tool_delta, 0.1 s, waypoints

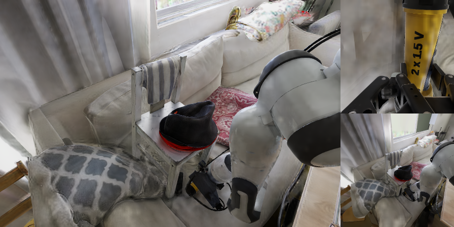R 115 837 454, -17 91 37, -60 -39 70, 41. Camera 842, -4 68 73, 100 6 0

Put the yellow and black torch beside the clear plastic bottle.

R500463412521489488459
